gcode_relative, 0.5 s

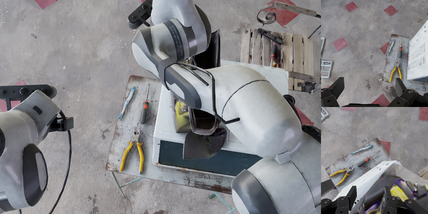R 609 53 498, 17 8 -98, 72 -69 7, 53. L 345 345 585, 47 0 -88, 2 -100 1, 88. Camera 4 59 1438, 41 0 -91, -1 -100 0

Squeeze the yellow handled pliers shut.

T1 G91 G1 X-31.7 Y71.4 Z-91.6 A2.6 B-7.4 C-20.7 S82.2
